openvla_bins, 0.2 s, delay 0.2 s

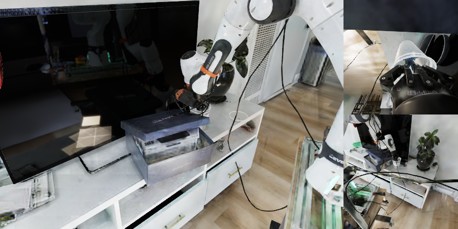R 152 -14 1209, 23 71 67, -62 -42 67, 15. Camera 707, 3 -86 -52

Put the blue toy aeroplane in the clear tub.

128 128 128 128 128 128 0
